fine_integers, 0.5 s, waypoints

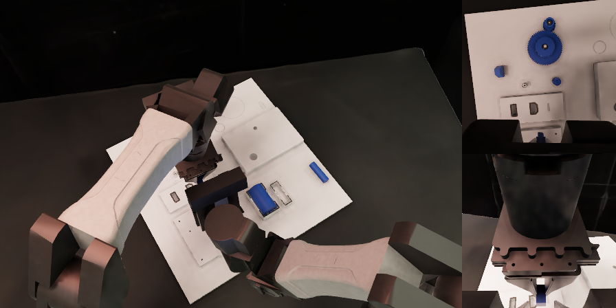R 325 -31 86, 95 19 -25, 20 -98 1, 31. L 348 -25 94, 29 7 -95, 21 -98 0, 9. Camera -4 -3 809, 47 -12 -87, -25 -97 0
32529,-3074,8559,-23787,-2476,-18538,3064,34826,-2452,9377,-30534,-3156,-4717,937

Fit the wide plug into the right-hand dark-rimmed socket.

29790,-9719,16068,-25274,-1645,-17089,3031,35875,-2076,9982,-30714,-3497,-4760,0
